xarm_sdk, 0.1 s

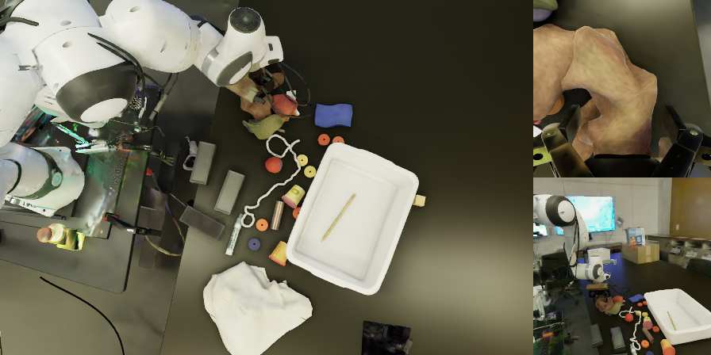R 440 409 28, 0 0 -100, -92 39 0, 88. Camera 568 -47 1139, -3 15 -99, 98 18 0
arm.set_servo_cartesian([439.9, 409.0, 27.9, -179.9, 0.0, -113.0])
arm.set_gripper_position(850)

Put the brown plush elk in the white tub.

arm.set_servo_cartesian([440.2, 409.2, 29.7, -179.9, 0.0, -113.0])
